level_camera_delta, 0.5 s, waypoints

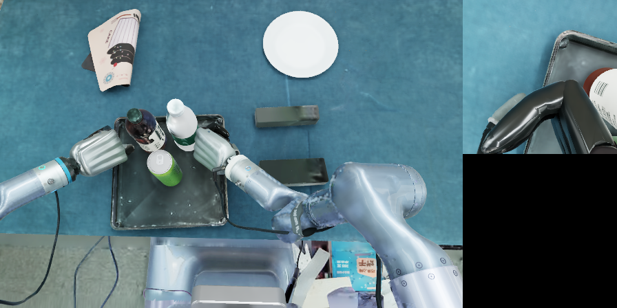R -23 824 245, 20 97 14, -92 14 37, 32, tips -31 97 111, -48 124 132, -49 80 93, -60 80 76, -71 82 58. L -296 824 233, -7 98 20, 95 1 31, 32, tips 16 86 123, 36 116 149, 41 67 105, 50 71 82, 66 73 70. Camera 866, -1 97 26, 100 1 0

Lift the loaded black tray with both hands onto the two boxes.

R500524499500499500468t504504492i502488496 L502526498500500500468t497504492i499488496m500500500
